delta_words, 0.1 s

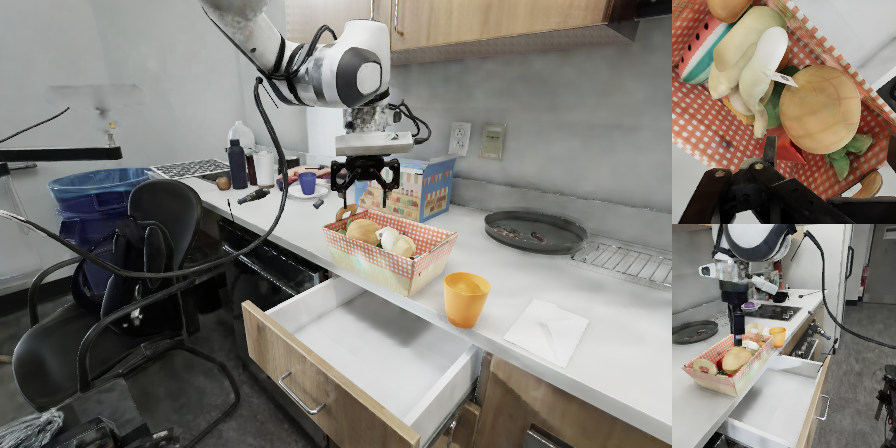R 58 228 693, 1 99 14, -100 1 1, 80. Camera 587, -1 36 93, 100 2 0

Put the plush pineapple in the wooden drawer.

R down 11 away 1 tipaway 0 close 1
